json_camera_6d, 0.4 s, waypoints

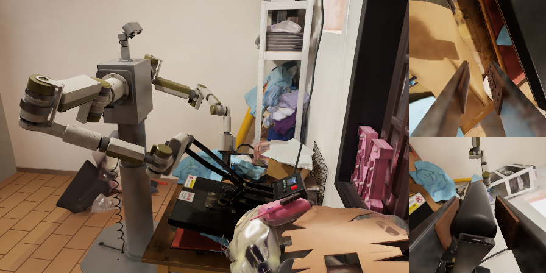R -77 31 1282, 28 -27 92, 38 -85 -36, 42. L 113 161 1651, -2 99 -12, -52 -12 -85, 22. Camera 905, 0 -94 -34
{"right": {"position": [-0.077, 0.031, 1.282], "rotation": [-0.883, -0.450, 0.133, 0.380, -0.852, -0.360], "gripper": 0.042}, "left": {"position": [0.113, 0.161, 1.651], "rotation": [0.857, -0.043, -0.514, -0.515, -0.115, -0.849], "gripper": 0.022}}

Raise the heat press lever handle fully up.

{"right": {"position": [-0.065, 0.009, 1.272], "rotation": [-0.861, -0.495, 0.113, 0.429, -0.828, -0.361], "gripper": 0.040}, "left": {"position": [0.113, 0.161, 1.651], "rotation": [0.856, -0.043, -0.515, -0.516, -0.115, -0.849], "gripper": 0.022}}
